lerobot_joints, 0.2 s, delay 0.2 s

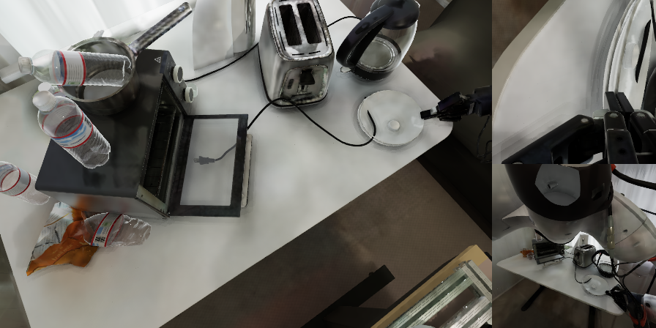R joints -39 59 -34 -84 72 79 -64, 421 -413 30, 47 72 -50, 27 42 86, 4. Camera 322 248 783, 31 -21 -93, -55 -83 0
{"j1.pos": -38.8, "j2.pos": 59.5, "j3.pos": -34.2, "j4.pos": -83.7, "j5.pos": 72.0, "j6.pos": 79.0, "j7.pos": -63.6, "grip.pos": 4}

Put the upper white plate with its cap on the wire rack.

{"j1.pos": -36.9, "j2.pos": 52.5, "j3.pos": -35.2, "j4.pos": -90.1, "j5.pos": 70.8, "j6.pos": 75.5, "j7.pos": -62.9, "grip.pos": 0}
